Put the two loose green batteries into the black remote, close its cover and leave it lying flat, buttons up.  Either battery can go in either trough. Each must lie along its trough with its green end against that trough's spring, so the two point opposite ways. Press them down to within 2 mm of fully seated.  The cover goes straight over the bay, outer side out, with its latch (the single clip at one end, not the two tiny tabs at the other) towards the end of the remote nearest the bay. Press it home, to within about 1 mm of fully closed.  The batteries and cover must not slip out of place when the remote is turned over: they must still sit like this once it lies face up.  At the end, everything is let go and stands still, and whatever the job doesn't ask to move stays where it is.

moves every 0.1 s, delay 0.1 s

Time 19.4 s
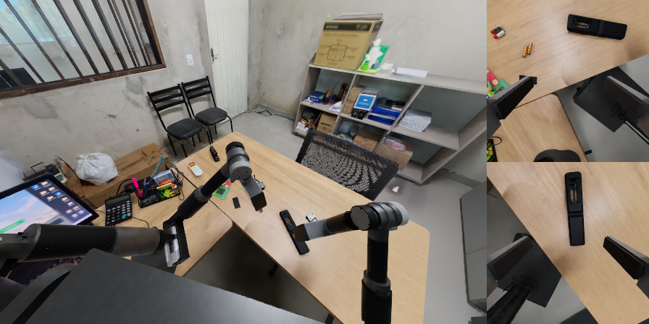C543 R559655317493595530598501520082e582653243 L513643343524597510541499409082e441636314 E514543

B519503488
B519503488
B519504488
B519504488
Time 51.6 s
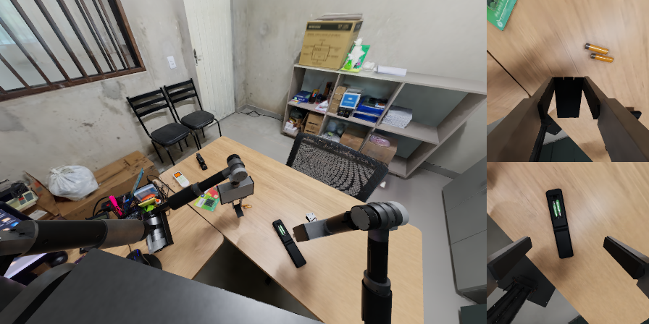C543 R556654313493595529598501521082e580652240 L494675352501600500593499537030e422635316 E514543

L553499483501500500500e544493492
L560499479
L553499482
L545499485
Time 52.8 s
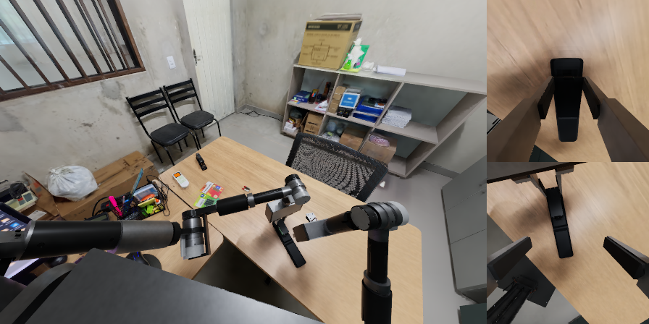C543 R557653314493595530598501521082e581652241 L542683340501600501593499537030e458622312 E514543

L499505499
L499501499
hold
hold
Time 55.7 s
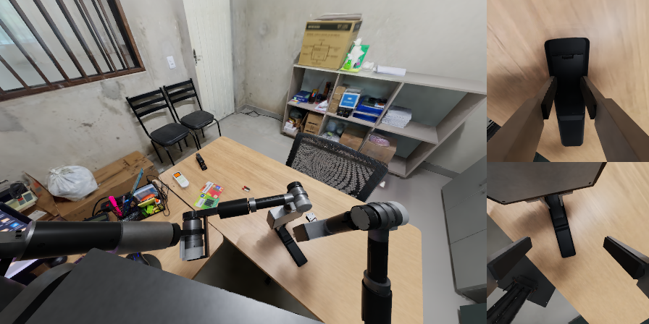C543 R557653314493595530598501521082e581652241 L544688335501600500592500539024e458623311 E514543

L500506500500500500494
L500506500500500500494
L500503500500500500494
L499502499500500500494
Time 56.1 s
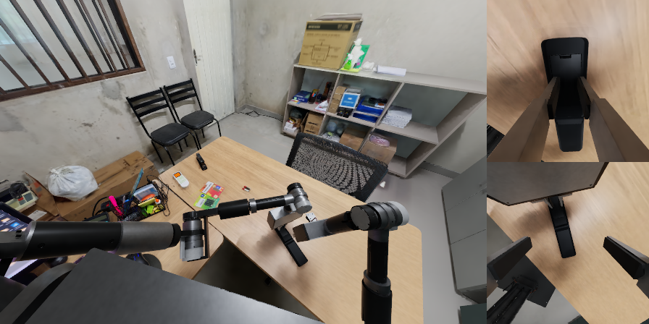C543 R556654313493595529598501521082e580652240 L543689333501600500592499539018e457623309 E514543

L499501500500500500494
L499501500500500500494
L499501500500500501494
hold
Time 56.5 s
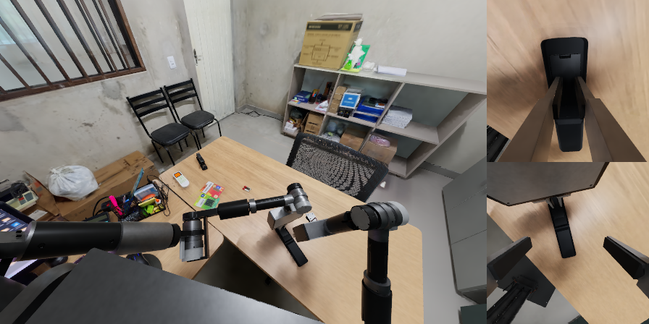C543 R556654313493595529598501521082e580652240 L543689333501600501592499539012e457624309 E514543

hold
hold
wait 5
L499495500
L499489500
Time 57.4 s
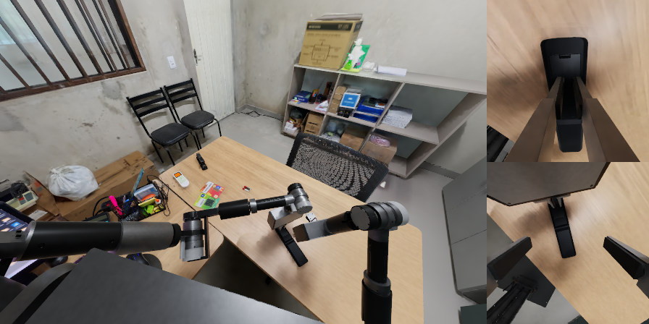C543 R556654313493595529598501521082e580652240 L543689333500600500592499539009e457623309 E514543

L501493495500498499540
L503498491500497499540
L503500489499497500530
L504500489500497500515
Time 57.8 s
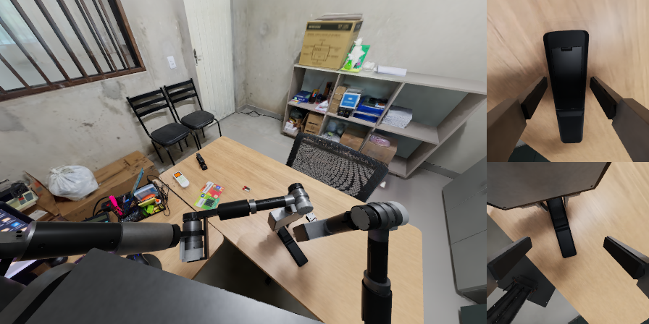C543 R556654313493595529598501521082e580652240 L543688329500600500590500543062e457624309 E514543

L502499495
hold
hold
hold
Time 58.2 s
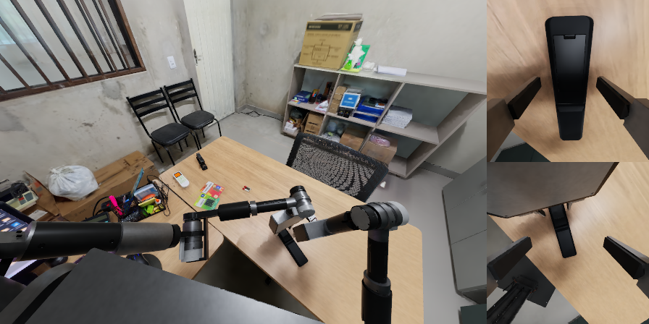C543 R556654313493595529598501521082e580652240 L544687329501600500590499544064e457624309 E514543

L501506500500498500500
L503513500500496500500
L501515499
L499514500
L500508500500500500494
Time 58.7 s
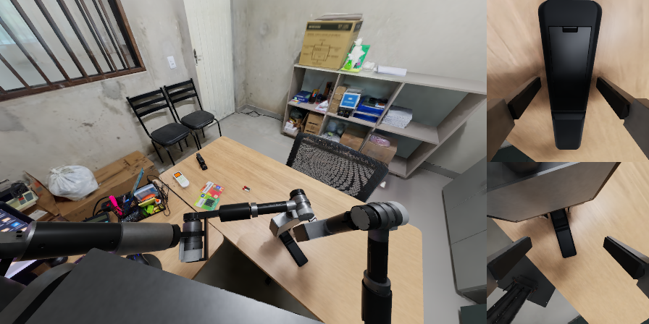C543 R556654313493595529598501521082e580652240 L545693328501600500588499547064e458624308 E514543

L500502500500500500494
L500500500500500500487
L500500500500500500487
L500500500500500500487
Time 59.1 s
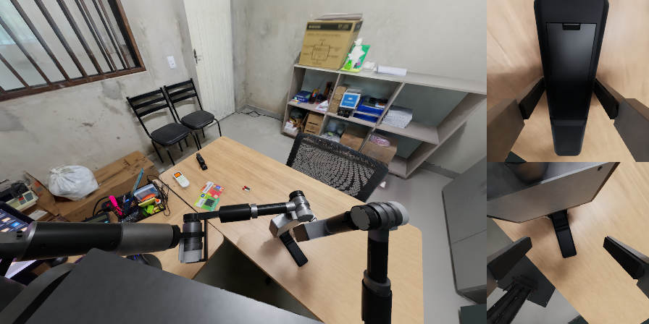C543 R556654313493595529598501521082e580652240 L544694328501600500588500547048e457624308 E514543

L500500500500500500487
L500500500500500500487
L500500500500500500494
L500500500500500500494
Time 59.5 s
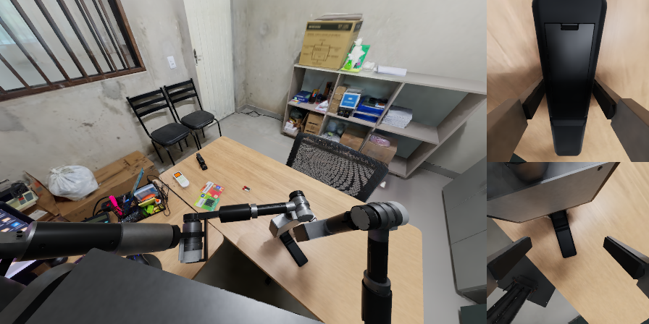C543 R556654313493595529598501521082e580652240 L544694328501600500588500547048e457624308 E514543

L500490500500500500494
L500480500500500500504
L500477500
L501477501
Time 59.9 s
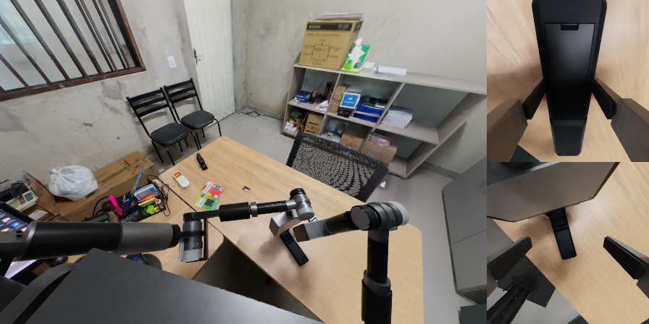C543 R556654313493595529598501521082e580652240 L544688328500600500588500547048e458623309 E514543

L501487501
L501496501
hold
hold
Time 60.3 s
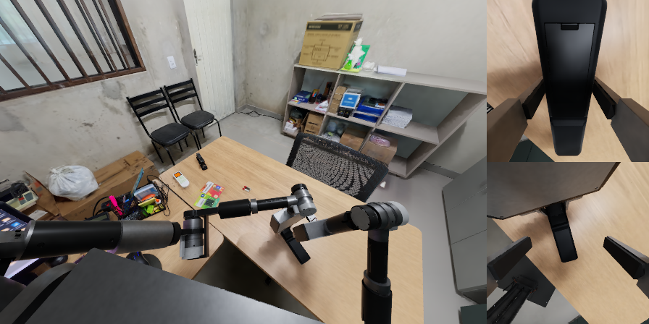C543 R556654313493595529598501521082e580652240 L544685328501600500588499547048e458622310 E514543

hold
R498499504500500505486 L500492500
R496497508499501510486 L500483500
R493495513497502520495 L496470507501503491500
R490493519496502529500e494496505 L492459514502506483500
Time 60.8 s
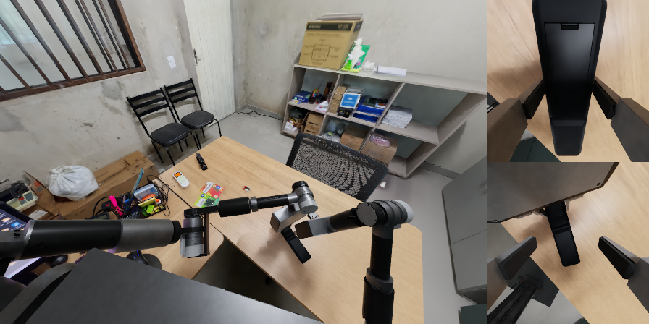C543 R555653316478594527596517520069e579652240 L545676329507600500589494545048e453624312 E514543

R490492522496503533500e497496507 L487467520503509476500e445531506
R490492523496503534500 L484478524503510471500e433539497
R491492523495503534500 L482482523503509471500
R490491523495503534500 L480483524503509471500
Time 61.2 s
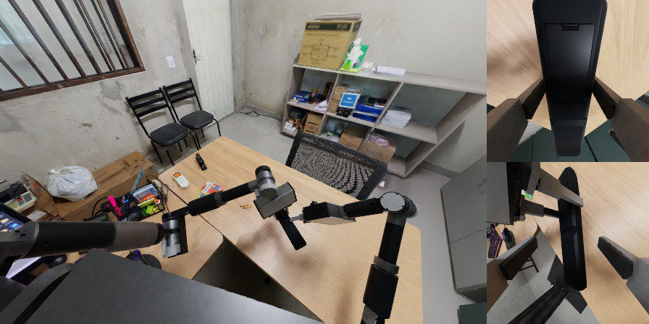C543 R551649327435572523576564514069e576649244 L540663340546589502584456530048e430635314 E514543

R490491523495503534500e500497506 L479484524503510471500
R490491522495503534500e505499504 L480485525503509472500
R490491523495503533500 L479485526503509472500e451514481
R487491523495502534500 L479485525503509472500e460510483
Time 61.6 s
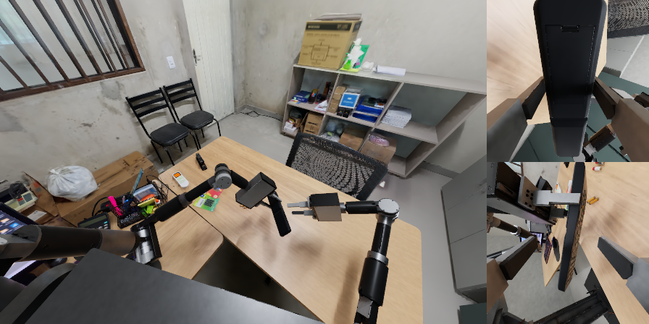C543 R546645337408533523535594505069e572647247 L534654350581559494559420514048e406643309 E514543

R473491524496502529500 L479483527503509472500
R460493524497502524500e488496501 L481483524503510471500
R465496516498500513500e497501497 L482483524502509472500
R475501506499499503500 L483483524502508474500
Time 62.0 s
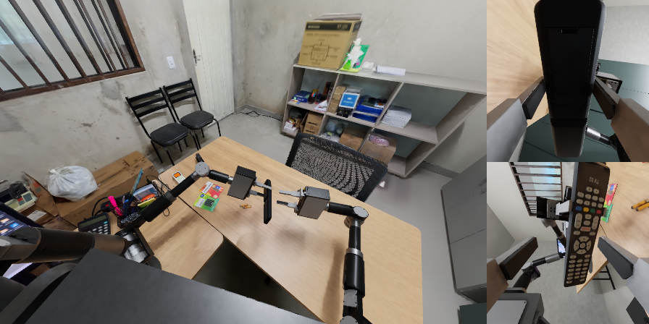C543 R531641347403500523500600501069e567645249 L525647359596520482521402503048e397645306 E514543

R488500502 L489488519502505482500
R496500500e509505495 L494491512500503488500
Re511506496 L497496506500502494500
R500502498 L500500503
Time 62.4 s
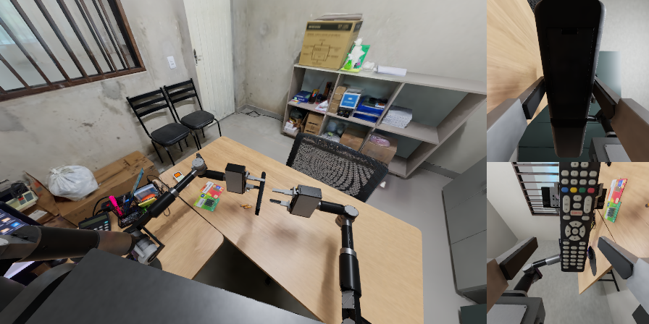C543 R527641346403499523499600502069e567646246 L521644363597500476500400501048e401645305 E514543

hold
hold
hold
hold
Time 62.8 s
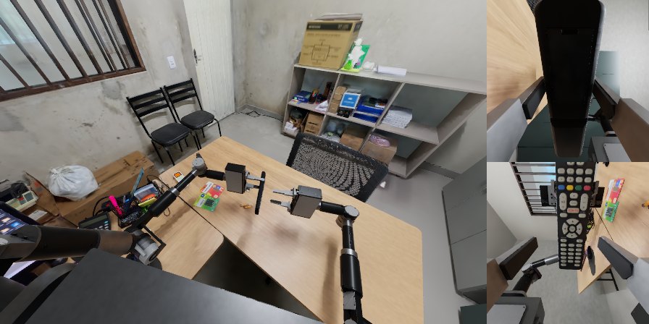C543 R527641346403499523499600502069e567646246 L521644363597500476500400501048e401644305 E514543

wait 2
R492502502499500499500
R484505504498500499500
R479504504498500500500
R476503505e502503496
R479501505e508505496
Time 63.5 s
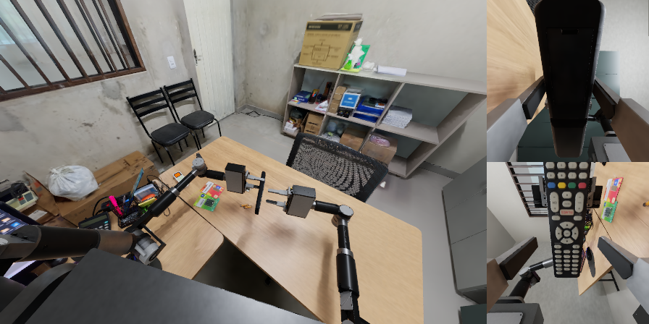C543 R519642348403500524500600500069e566646245 L521644363597500476500400501048e401644305 E514543

R483502502
R493501501499500500494
R497499500499500501494
R499500500500500500487
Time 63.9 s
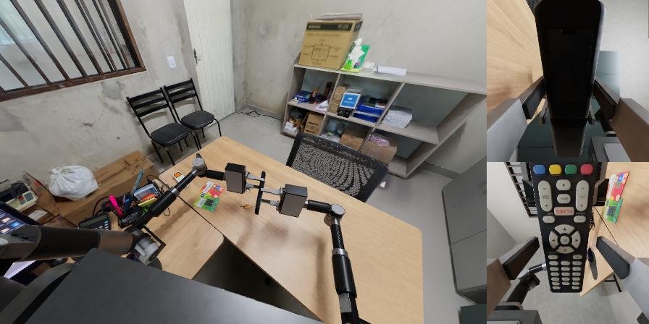C543 R516644349403501524500600498064e567647245 L521644363597500476500400501048e401644305 E514543

R500500500500500500487
R500499500500500500487
R500500500500500500487
R500500500500500500487
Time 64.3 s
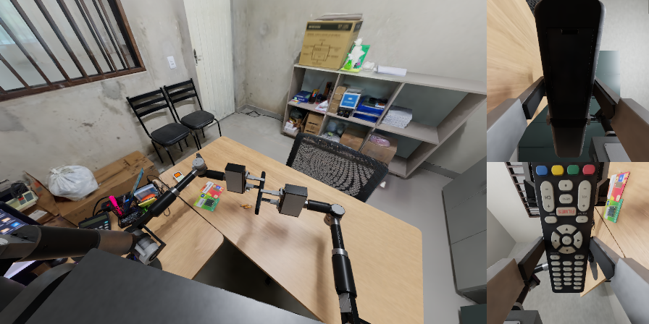C543 R516644349403501524500600498048e567647245 L521644363597500476500400500048e401644305 E514543

R500500500500500500494
R500500500500500500494
R500500500500500500494
R500500500500500500504
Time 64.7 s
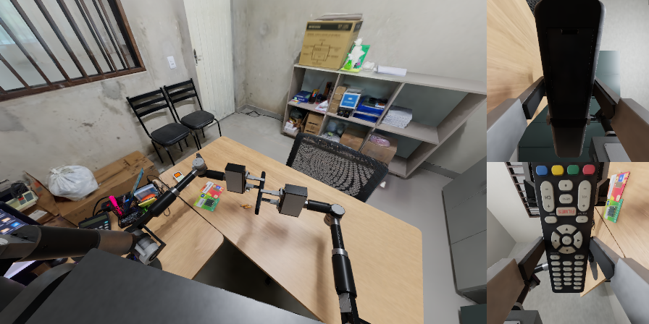C543 R516644349403501524500600498048e567647245 L521644363597500476500400500048e401644305 E514543

hold
hold
L500500500500500500521
L500500500500500500521
L500500500501499500505
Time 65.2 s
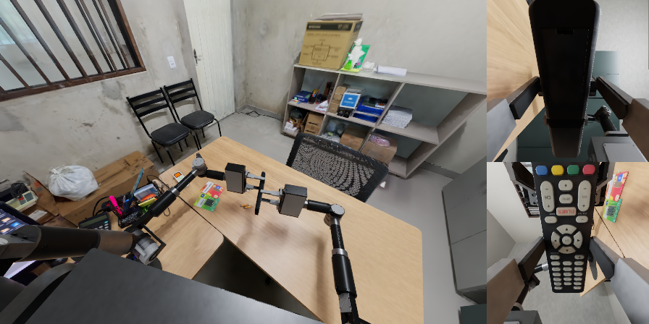C543 R516644349403501524501600498048e567647245 L521643363597500476500400501068e401644305 E514543

hold
hold
hold
R508500498 L492500502
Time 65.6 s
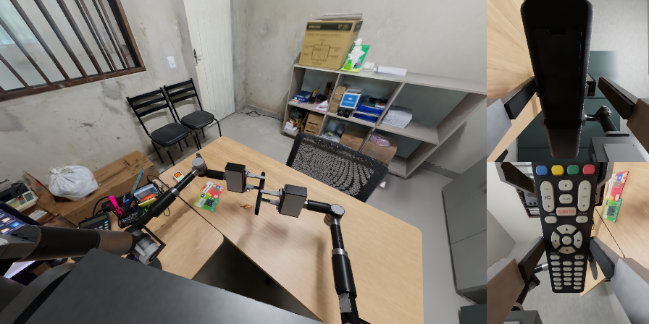C543 R516644349403501524500600498048e568647245 L521642363597500477500400500068e400644305 E514543

R517501496500500499500 L485500504
R519508495498500488500 L469500508
R519515495495501479500e531509496 L454500512
R514519497494501472500e535508501 L450501514
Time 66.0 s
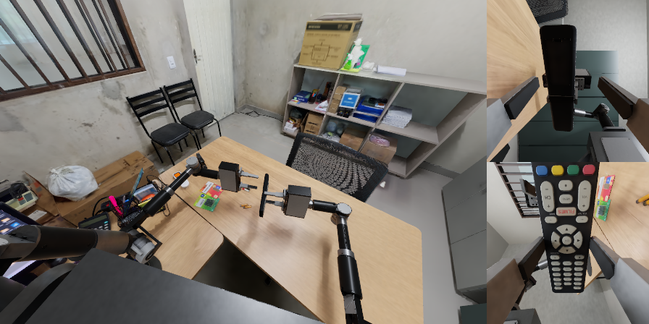C543 R522647347404517524515599494048e573648245 L508642366597500476500400501068e395644305 E514543

R509524498493500467500 L450501513
R508523499494500467500 L464501510
R507521498494500467500 L478501507
R507521498493501467500 L490501503
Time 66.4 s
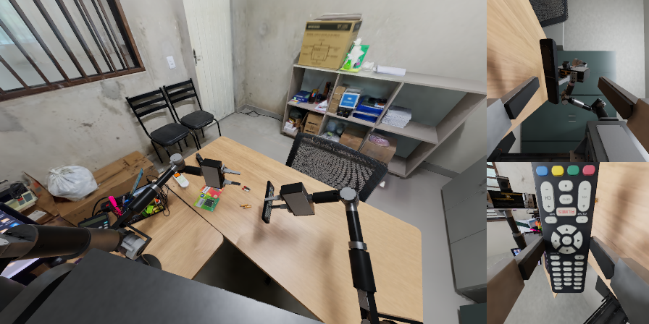C543 R527658347426564520562577483048e584647252 L494642372597500476500400500068e388642308 E514543

R507520499493501468500 L498500502
R506520499493500468500e506481534
R507519500494500467500e501477536
R507524499494499466500
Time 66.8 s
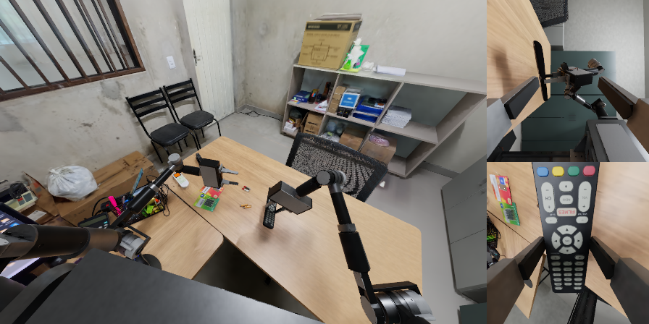C543 R531668346467594512590535475048e585640264 L493642372597500477500400500068e387642308 E514543

R506528499493500467500
R503540499495500478500
R499549501498499490500
R500537498499500496500
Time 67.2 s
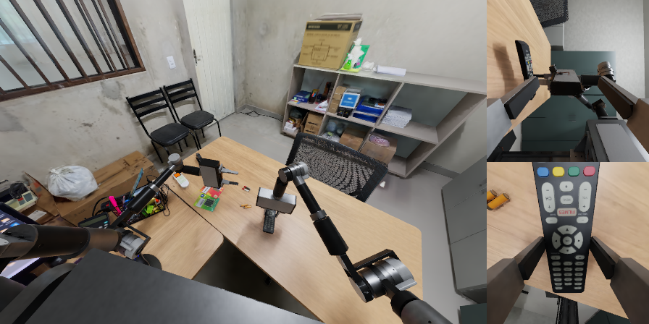C543 R532684347500600506597502475048e580634272 L492642372597500477500400500068e387642308 E514543

R500522498e506502500
R500514500e508499503
R503510500
R501505500
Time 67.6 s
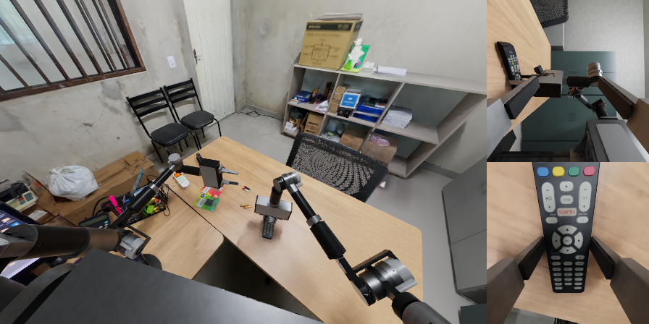C543 R530692344500600505597501475048e580636269 L491643370597500477500400500068e386642305 E514543

hold
hold
hold
R501500499499500499520
R501500499499500499520
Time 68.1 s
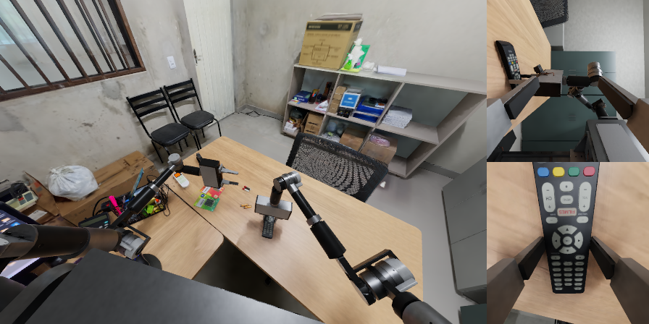C543 R530693344501600504597500475065e580636269 L491643370597500477500400500068e386642305 E514543

R500500501500500500506
hold
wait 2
R500490500
R500480500
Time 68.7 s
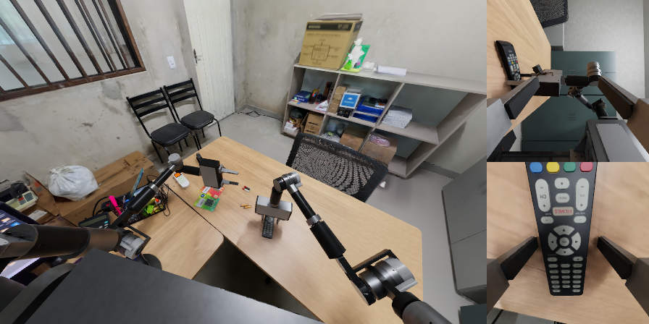C543 R531692344502600504597499475067e580635270 L491643370597500477500400500068e386642305 E514543

R500462501
R500447501
R499457503
R499472503
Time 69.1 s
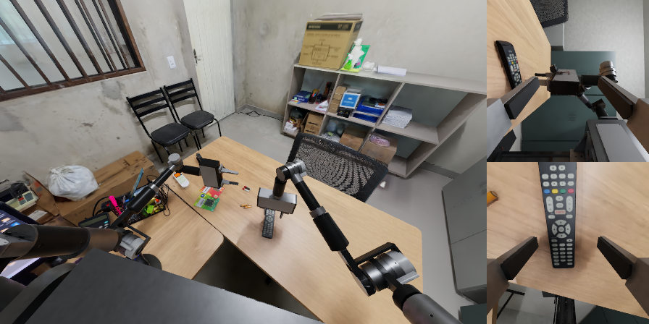C543 R532674345502600505597499475068e581632274 L491643370597500477500400500068e386642305 E514543

R499486501e505494507
R499497500e506497504
hold
hold
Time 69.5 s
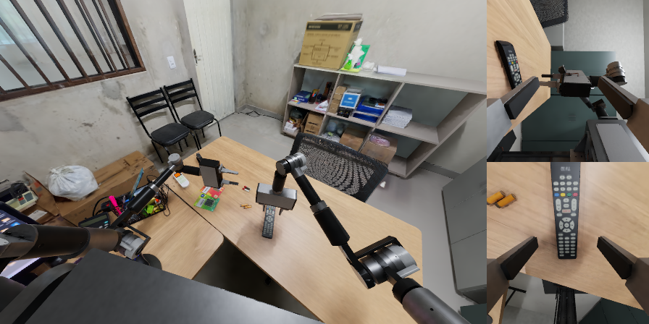C543 R530670344501600504597500475068e581629277 L491643370597500477500400500068e386642305 E514543

hold
hold
hold
hold
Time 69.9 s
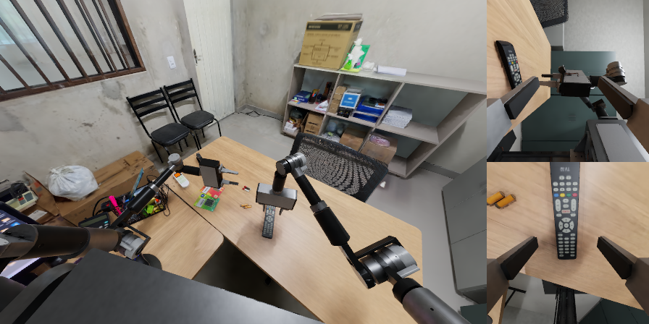C543 R530670344501600504597500475068e581629277 L491643370597500477500400500068e386642305 E514543

hold
hold
hold
hold
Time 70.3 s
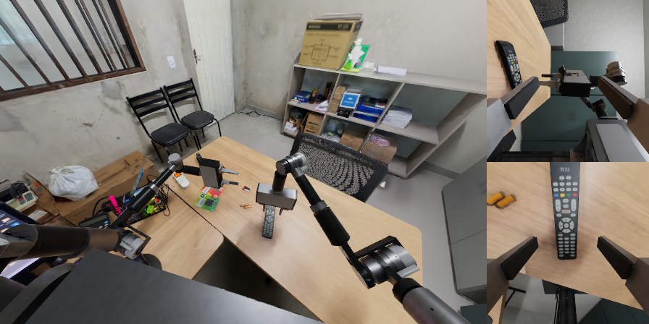C543 R530670344501600504597500475068e581629277 L491643370597500477500400500068e386642305 E514543

hold
hold
hold
hold
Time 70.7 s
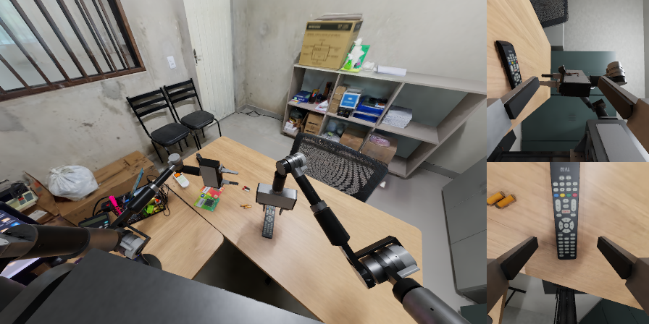C543 R530670344501600504597500475068e581629277 L491643370597500477500400500068e386642305 E514543

done
